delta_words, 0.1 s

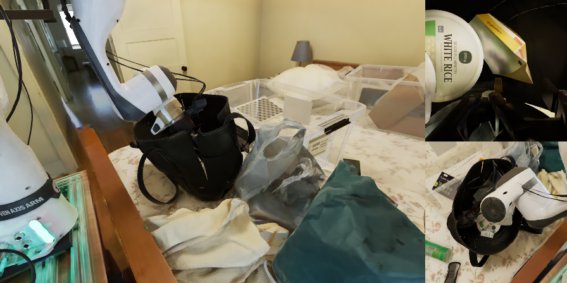R -31 403 567, 59 75 -30, 36 -58 -73, 48. Camera 545, -2 51 86, 100 4 0

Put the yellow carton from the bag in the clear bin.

R right 14 down 7 away 6 tipaway 1 open 1
